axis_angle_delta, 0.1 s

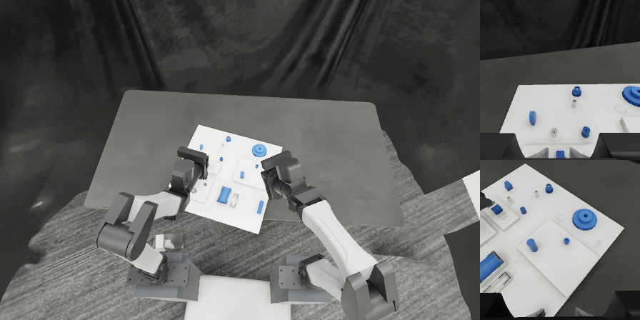R 277 -127 111, 62 32 -71, 46 -89 -1, 37. L 396 126 65, 91 -27 -32, -29 -96 -1, 26. Camera -92 -14 961, 49 0 -87, 2 -100 1

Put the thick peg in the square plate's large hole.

right position: 2.5 2.6 0.8; rotation: 0.32 -0.93 0.19 2.1; gripper: 3.7
left position: -0.7 1.0 1.5; rotation: 0.18 0.88 -0.43 1.5; gripper: 2.5
